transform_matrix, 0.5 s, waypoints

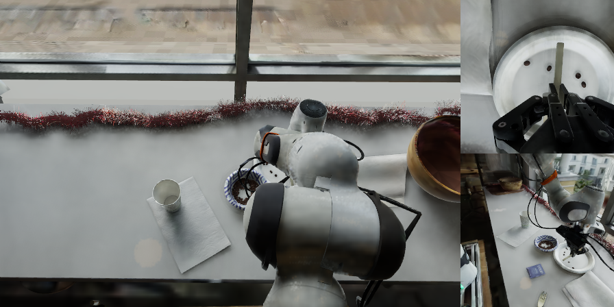R 542 -138 46, -1 1 -100, -12 99 1, 11. Camera 82 81 1039, 46 -1 -89, -2 -100 0
matrix: -0.993 -0.121 -0.009 0.542 -0.121 0.993 0.006 -0.138 0.008 0.007 -1.000 0.046; gripper: 0.011

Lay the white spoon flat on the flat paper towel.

matrix: -0.999 -0.040 0.001 0.411 -0.040 0.999 0.004 0.029 -0.001 0.003 -1.000 0.081; gripper: 0.000
